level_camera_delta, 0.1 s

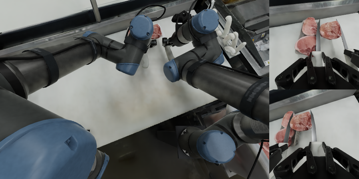R 200 633 446, -13 92 36, 99 10 11, 44. L 53 632 422, 8 92 37, 99 -12 9, 40. Camera 749, 1 96 28, 100 -2 0

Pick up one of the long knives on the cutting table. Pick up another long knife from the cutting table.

R448499496500486501460 L453497479501487500460
